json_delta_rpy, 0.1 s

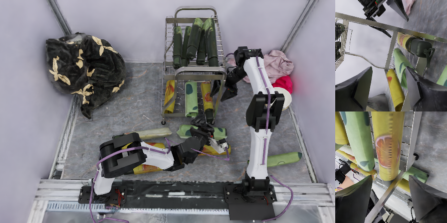R 419 -206 139, -1 55 -84, -6 -84 -54, 60. L 276 -125 168, 83 -56 -3, -20 -25 -95, 54. Camera -158 12 962, 51 2 -86, 0 -100 -2

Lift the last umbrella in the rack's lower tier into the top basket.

{"left": {"position": {"x": 1.5, "y": -0.4, "z": -9.7}, "rotation": {"roll": 2.0, "pitch": -0.5, "yaw": -0.7}}}
